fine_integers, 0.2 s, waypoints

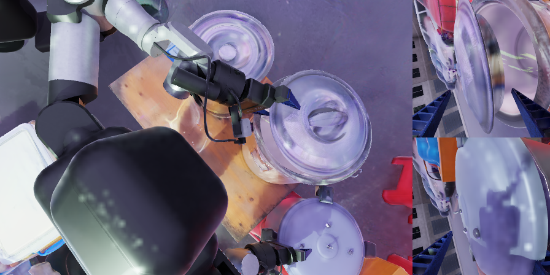R 239 -455 68, 62 -62 -48, -34 34 -88, 101. L 412 -46 409, 48 -73 -48, -26 41 -88, 100. Camera 130 -58 958, 15 17 -97, 74 -67 0
23878,-45505,6793,-9254,22230,-13148,10072,41248,-4564,40862,-7022,23742,-14007,10046

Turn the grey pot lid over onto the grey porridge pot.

22809,-44117,7488,-9257,22244,-13135,10040,40279,-2697,40684,-7144,23909,-13767,9955
